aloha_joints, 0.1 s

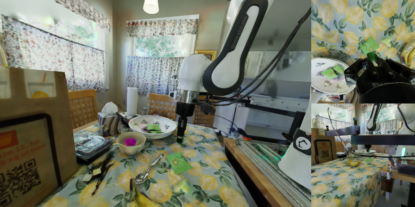R joints -28 10 11 -156 -9 168 -1, 389 -104 125, 3 -1 -100, 13 99 -1, 25. Camera 439 352 370, 15 -97 -21, -98 -17 8
[-0.492, 0.177, 0.194, -2.724, -0.156, 2.928, -0.019, 0.29]

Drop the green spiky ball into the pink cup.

[-0.437, 0.305, 0.160, -2.534, -0.152, 2.839, 0.122, 0.00]
